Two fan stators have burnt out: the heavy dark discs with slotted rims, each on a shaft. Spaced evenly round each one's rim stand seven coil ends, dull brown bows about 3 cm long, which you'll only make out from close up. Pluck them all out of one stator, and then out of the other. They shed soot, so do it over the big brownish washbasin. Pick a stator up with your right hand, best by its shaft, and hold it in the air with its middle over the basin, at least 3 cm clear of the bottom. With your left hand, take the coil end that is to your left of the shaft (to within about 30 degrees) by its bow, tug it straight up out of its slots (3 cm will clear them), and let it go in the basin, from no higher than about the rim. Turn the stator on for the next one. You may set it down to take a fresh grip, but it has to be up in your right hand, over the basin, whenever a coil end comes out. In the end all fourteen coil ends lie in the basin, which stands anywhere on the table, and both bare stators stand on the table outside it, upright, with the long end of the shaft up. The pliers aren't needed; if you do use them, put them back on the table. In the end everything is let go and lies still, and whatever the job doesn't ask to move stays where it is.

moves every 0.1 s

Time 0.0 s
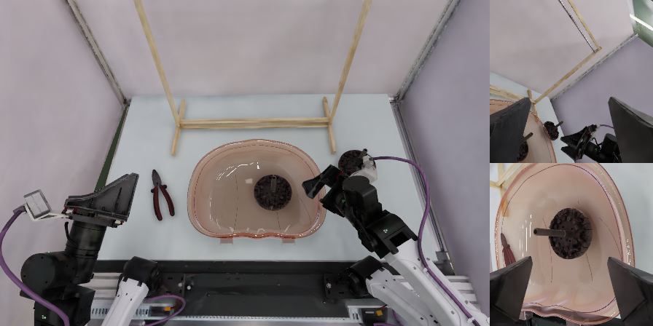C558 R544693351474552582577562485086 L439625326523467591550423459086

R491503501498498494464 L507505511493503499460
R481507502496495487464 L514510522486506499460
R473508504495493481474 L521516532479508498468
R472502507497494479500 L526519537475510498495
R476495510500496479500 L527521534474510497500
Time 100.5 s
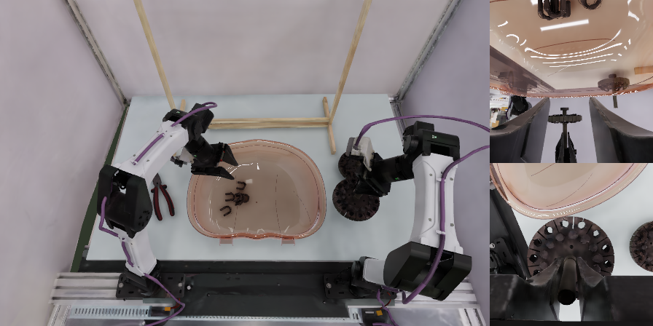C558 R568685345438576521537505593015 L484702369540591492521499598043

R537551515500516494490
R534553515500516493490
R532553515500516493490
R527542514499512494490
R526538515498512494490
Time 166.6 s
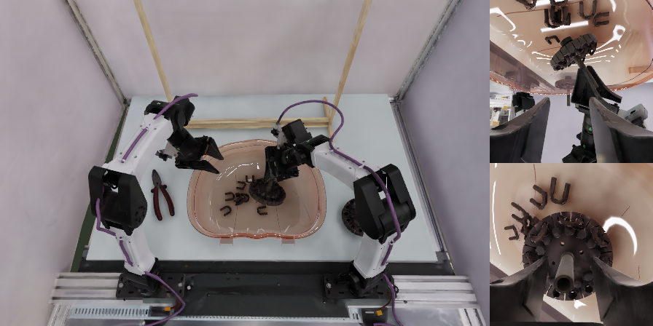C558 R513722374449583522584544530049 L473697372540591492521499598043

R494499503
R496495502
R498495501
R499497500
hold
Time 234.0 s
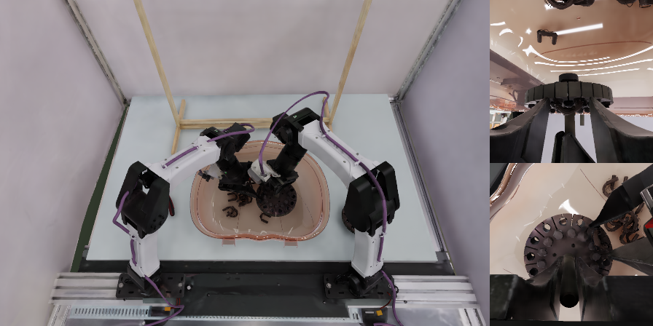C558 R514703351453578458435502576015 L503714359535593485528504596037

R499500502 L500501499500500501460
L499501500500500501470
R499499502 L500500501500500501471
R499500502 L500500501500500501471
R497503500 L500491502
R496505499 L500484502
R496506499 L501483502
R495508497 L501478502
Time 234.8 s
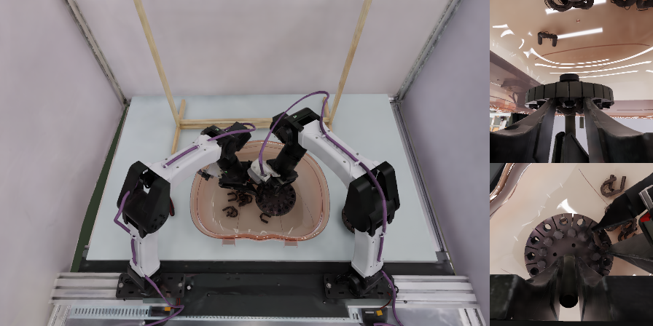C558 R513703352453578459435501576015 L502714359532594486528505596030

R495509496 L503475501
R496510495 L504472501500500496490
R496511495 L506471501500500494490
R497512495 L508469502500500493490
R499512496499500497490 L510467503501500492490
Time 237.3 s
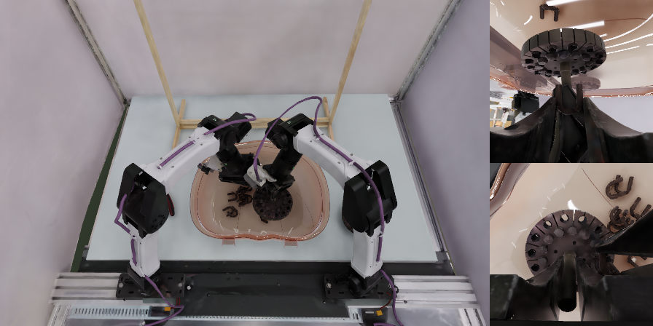C558 R512707350455579457435504576015 L504704359535592484529505596030

R499493499 L499500502
R500494499 L500498502
R500495500 L501498501
R500496500 L501498501
L501498501
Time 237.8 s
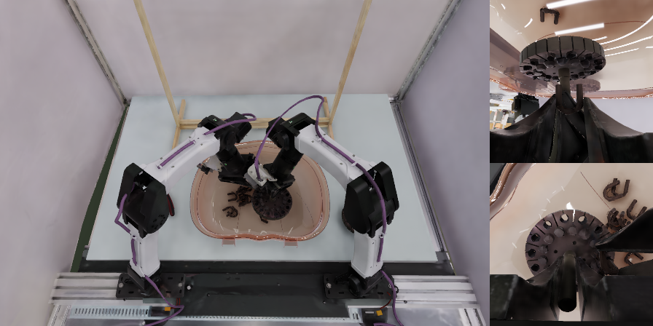C558 R512706350454578458435502576015 L503704359534593485529505596030

L501498501
L501498501
R500502501 L501498501
L501498501
L501498501
L501498501
L501498501
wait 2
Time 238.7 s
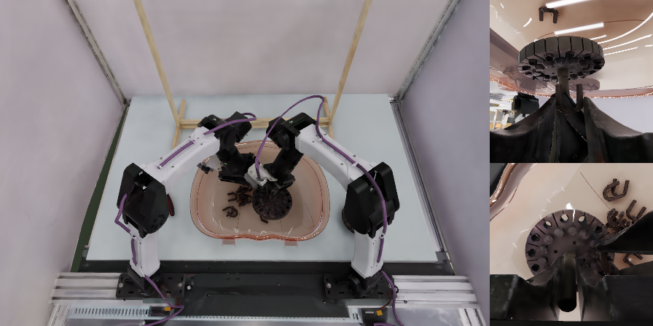C558 R512705350454578458435502576015 L503704359534593485529505596030

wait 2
L486502505501500503490
L472505509502500507490
L461507512503500510490
L457517510503500511490
L457524506503501510490
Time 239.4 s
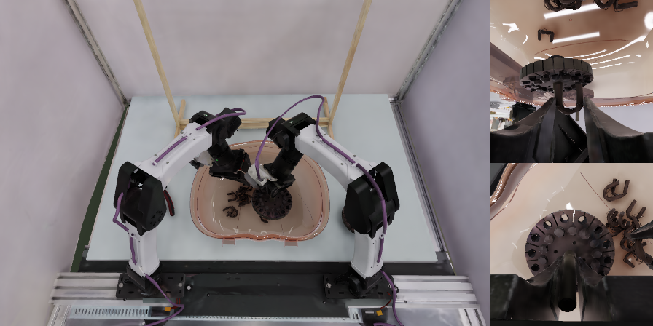C558 R512705350454578458435502576015 L494706364529595487527505596030

L460530502502502509490
R508490505501505498490 L472520500503502506490
R517478510503510496490 L485506502505502503490
R522471512504513495490 L495497501506502501490
R527461514507516495490 L497495499505502500490
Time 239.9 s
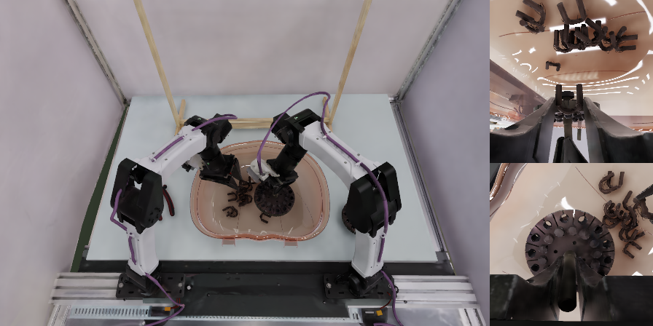C558 R514702353451579462440501580015 L486714365522596486528507596030

R531456513510517494490 L497494497504501501490
R532458510510516493490 L497494496503501501490
R536462513510517491490 L497494496503501501514
R539466517511518490490 L498497497501500500514
R538473519511517490490 L499500498500500500513
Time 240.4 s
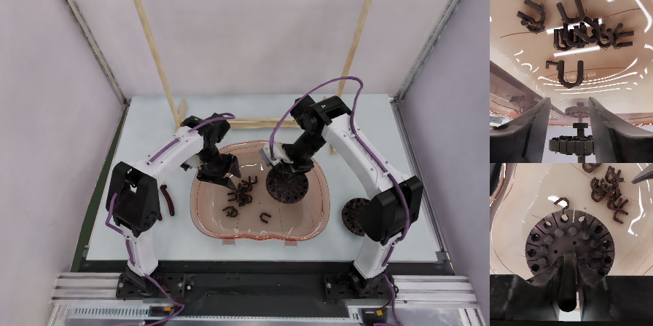C558 R523688356447582478456496590015 L485712364522597490528504596042

R541475524512518492490 L499495504499498497500
R543475527512518494490 L498488509500497493500
R541475527512517495490 L498482511500496490500
R543478531513517495490 L497475514500495487500
R544482532513517494490 L499470516501495485500
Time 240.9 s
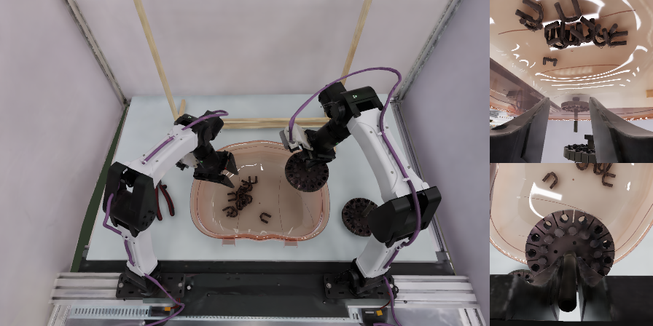C558 R536680362444583492476492597015 L483709367528596490524503597043

R543486531512516494490 L502469515501496484500
R545494532510516493490 L504474510501497488500
R546501533507516493490 L505481505500499491500
R544504532506515493490 L506486502500500494500
R544511534504515492490 L505488502500500495500
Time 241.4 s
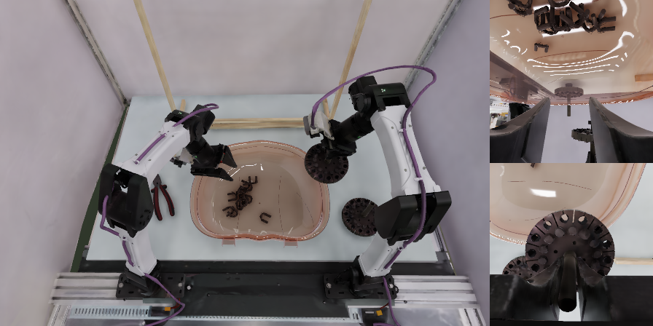C558 R551679369444583504495492600015 L483705369536593492521500598043

R543519535501515492490 L504490503500500496500
R540523536499515492490 L504490503500500496500
R542532539497515492490 L503492502500500497500
R543537540497516492490 L501496501
R542536539498515492490
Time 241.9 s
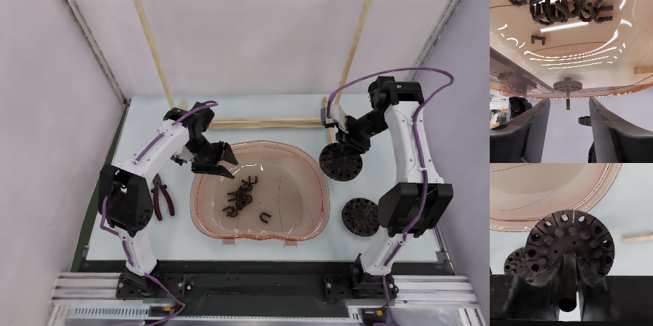C558 R563684375445583508512498599015 L484702370539592492522499598043

R542540538498516492490
R541546534495516493490
R538549529493516493490
R538553527494517493490 L500502501
R538553526496517493490 L500502501
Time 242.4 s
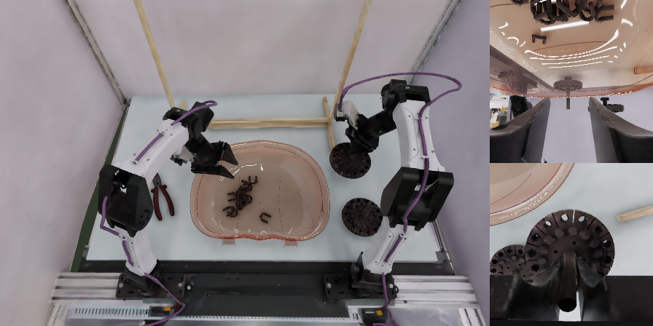C558 R573694383447583514529503596015 L484702370540591492522499598043

R537550524498516492490 L500502501
R531540521498512492490 L500502500
R529537521499511491490 L500502500
R526534519499510492490 L500502500
R524534517498510492490 L500502500
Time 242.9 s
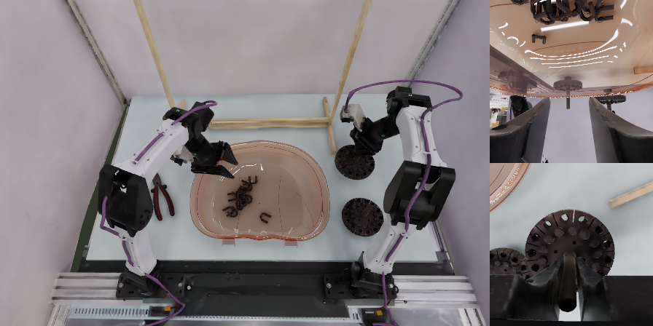C558 R579703387449584520540503591015 L484702370540591492522499598043

R524533514497510493490
R524531513497509492490
R523530512498508492490
R522528512498507492490
R521528511498507492490
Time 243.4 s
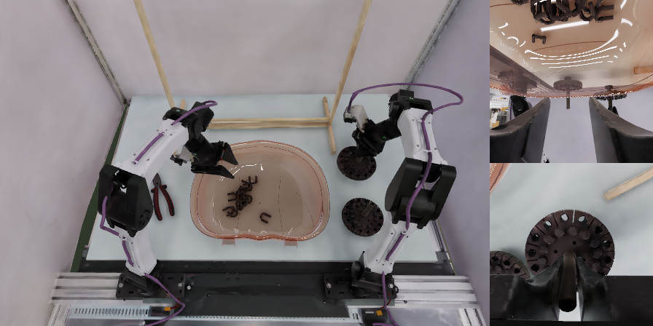C558 R582706389450584522546504589015 L484702370540591492522499598043

R521528511498507492490
R520527510498506492490
R518525509498505492490
R517523509498505492490
R516521508498504492490
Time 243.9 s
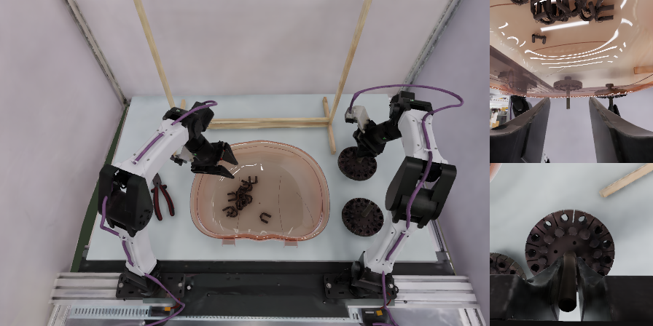C558 R583708390450584524548504588015 L484702370540591492522499598043

R516521507498504492490
R516521507497504492490
R515519506498504492490
R513514505498503493490
R510506503500502494490
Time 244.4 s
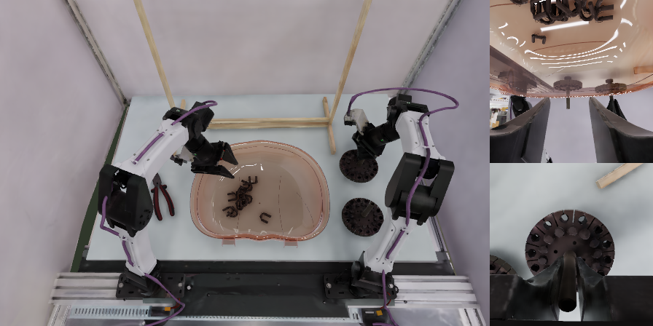C558 R586714391455586522551504586015 L484702370540591492522499598043

R506499502501501496490
R503496501
R501496500
R500496499
R499496499
R499496499
R499496499
R499496499
R499496499
R499496499
R499496499
R499504498501499501490
R499511498
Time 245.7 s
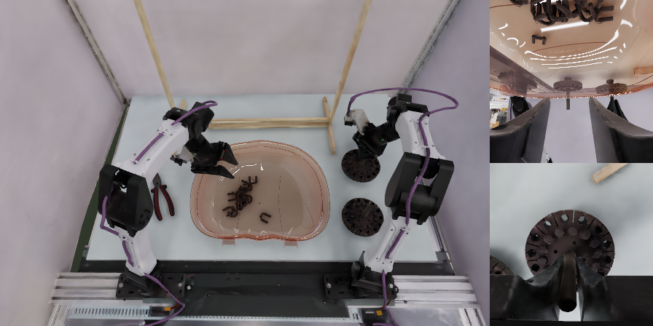C558 R587715391457587523552503586015 L484702370539592492522499598043

R499515498
R499516499
R500513502503499501490
R501511505504499501490
R501507506505499501490
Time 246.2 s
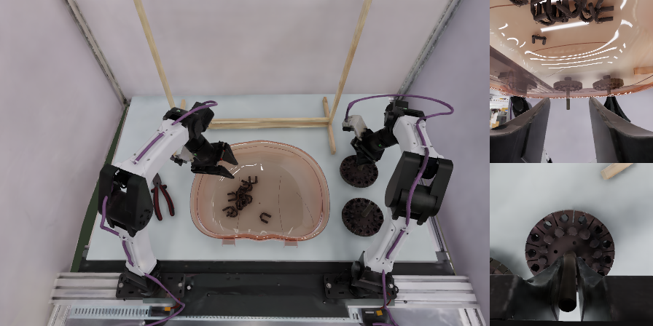C558 R587720389457588521552505585015 L484702370539592492522499598043

R501507506504499501490
R501507506504499501490
R501507507504499500490
R501507507504499500536
R501507507504499500536
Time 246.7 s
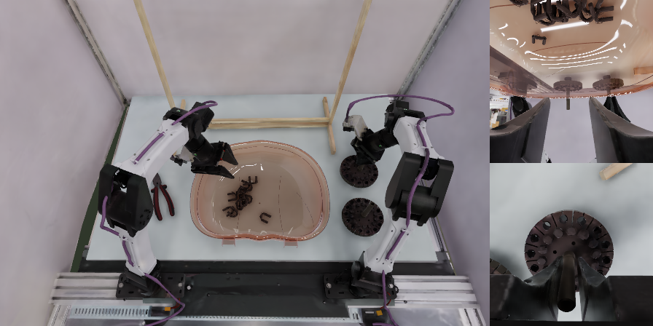C558 R587718391457587525552501586032 L484702370539592492522499598043

R501508506503499501532
R500517496496499501500
R500525490491499501500
R500523490491499500500
R500521491492499500500
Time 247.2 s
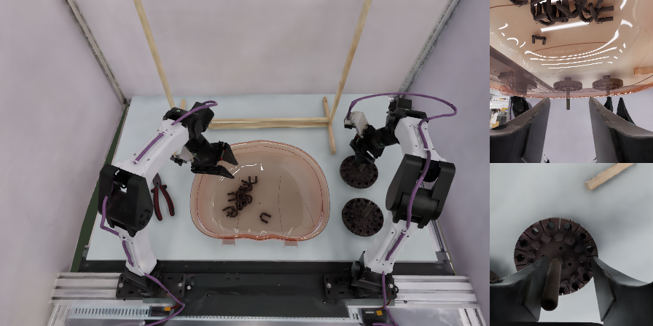C558 R587718393456585529551497586050 L484702370539592492522499598043

R507502488493500500500
R513479486495500499500
R519459484497501499500
R522445487
R521441484
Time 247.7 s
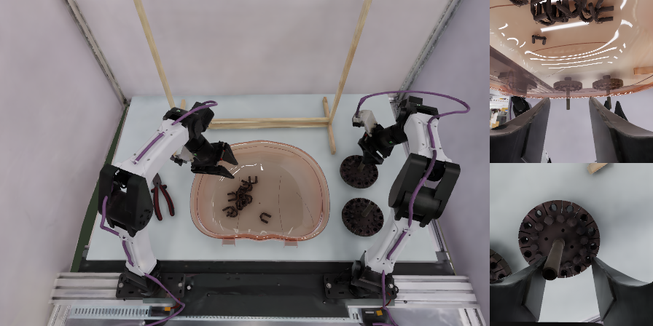C558 R593712390455586526552502585050 L484702370539592492522499598043

R518441481
R511456484
R504473486
R496489487496498501500
R495492490497498501500
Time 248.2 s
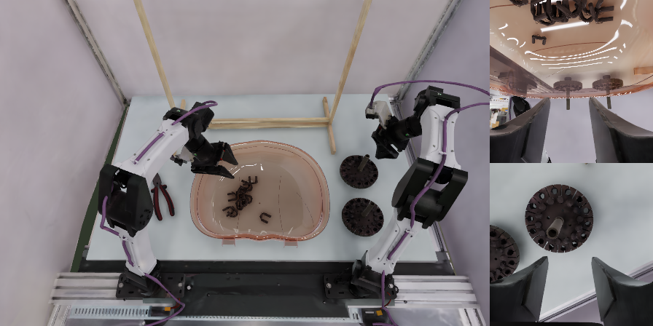C558 R597701387456586526552501586050 L484702370539592492522499598043

R497492494
R497491497
R498492498
R499493500
R500497499
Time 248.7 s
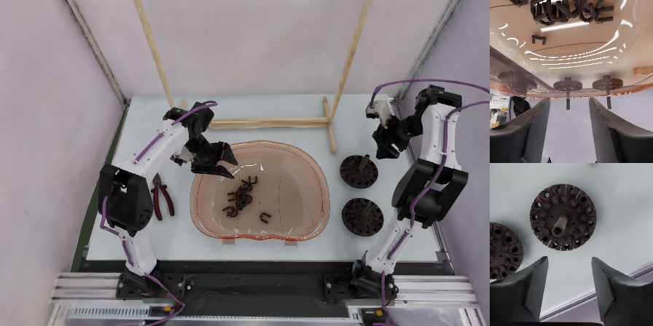C558 R597699386455586525551502586050 L484702370539592492522499598043

hold
hold
hold
hold
hold
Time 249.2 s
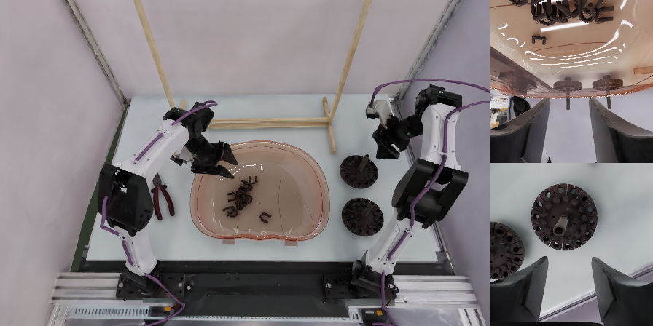C558 R597699386455586524551502586050 L484702370539592492522499598043

hold
hold
hold
hold
hold
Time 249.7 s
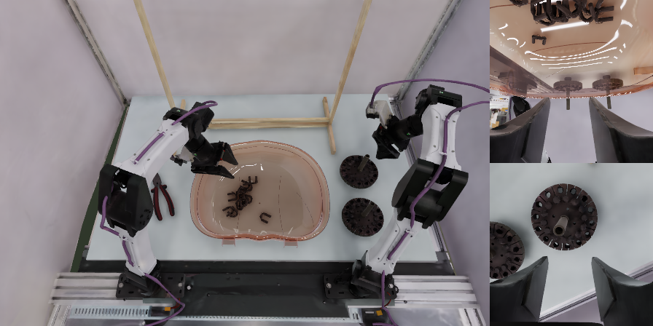C558 R597699386455586524551502586050 L484702370539592492522499598043

hold
hold
hold
hold
hold
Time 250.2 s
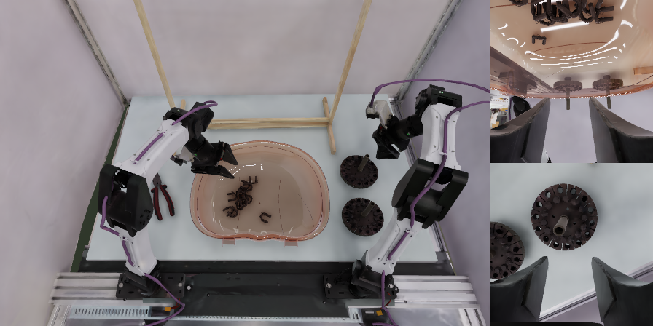C558 R597699386455586524551502586050 L484702370539592492522499598043

done
